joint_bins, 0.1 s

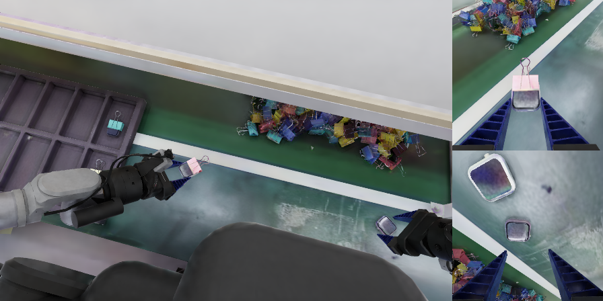R joints -27 -91 58 -99 -99 35 40, 292 -387 54, 13 18 -97, -84 54 -1, 67. L joints -6 79 -51 -119 -26 5 15, 302 190 81, 54 -59 -61, -73 -68 1, 45. Camera 130 26 876, 31 8 -95, 25 -97 0

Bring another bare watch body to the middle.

130 128 127 130 124 127 126 166 133 128 134 129 127 125 127 0
